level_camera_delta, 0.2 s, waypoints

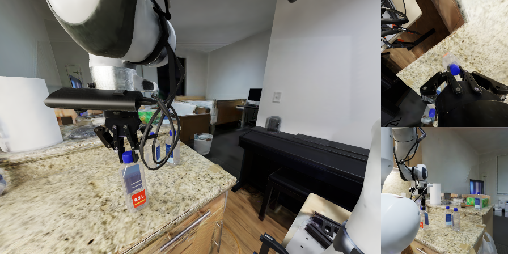R -165 177 292, 2 100 1, -100 2 -3, 31. Camera 363, 0 29 96, 100 -2 0

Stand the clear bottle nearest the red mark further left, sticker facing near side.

R485519499499500502469
